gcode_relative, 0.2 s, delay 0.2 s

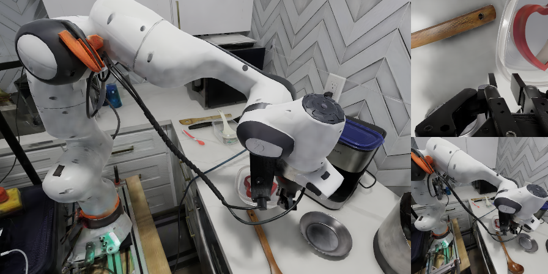R 478 -305 97, 17 21 -96, 53 81 27, 24. Camera 119 -564 582, 36 74 -57, 90 -44 -2

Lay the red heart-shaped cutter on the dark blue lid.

G91 G1 X2.0 Y7.9 Z0.3 A-1.9 B0.9 C5.7 S23.0
